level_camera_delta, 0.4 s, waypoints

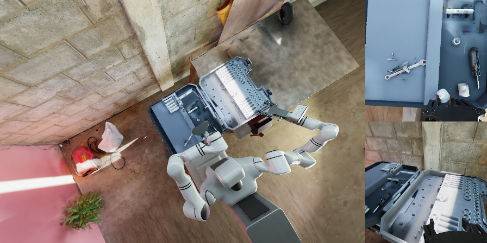R 503 918 204, -66 59 47, 60 2 80, 62. L 150 990 1, 0 100 0, 83 0 56, 25. Camera 1086, 0 99 12, 100 0 0

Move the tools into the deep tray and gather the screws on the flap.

L528548505500498500475
